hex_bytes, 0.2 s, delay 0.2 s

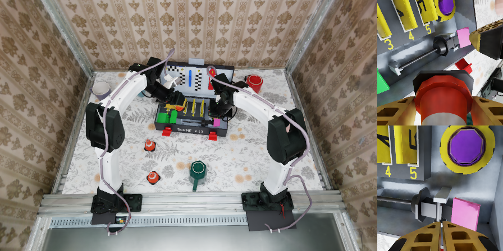R 110 796 517, -21 96 20, 97 23 -6, 0. L -47 729 527, 67 74 -8, 68 -66 -33, 45. Camera 901, -1 86 51, 100 1 0

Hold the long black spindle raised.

7FA80881E8087FF7F6FE8800800800800800800A0E
